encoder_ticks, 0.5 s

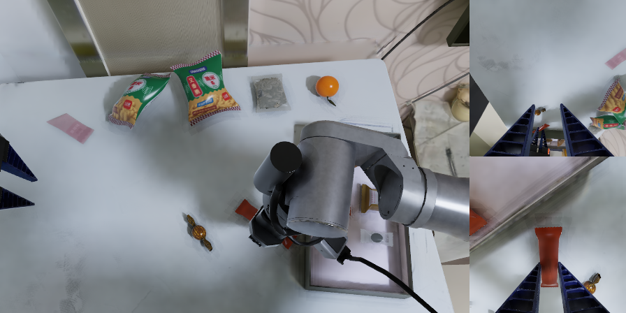R joints -67 -39 56 -106 -64 87 116, 364 -36 35, 8 10 -99, -75 66 1, 26. L joints -64 80 -46 -78 107 90 -17, 408 323 153, 0 -26 -97, 100 0 0, 38. Camera 155 34 768, 42 -4 -91, -8 -100 0
1288,1600,2685,843,1325,3043,3367,26,1317,2961,1529,1156,3264,3069,1859,38

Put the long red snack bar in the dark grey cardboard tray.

1416,1288,2582,618,1161,2980,3022,18,1317,2961,1529,1156,3264,3069,1859,38
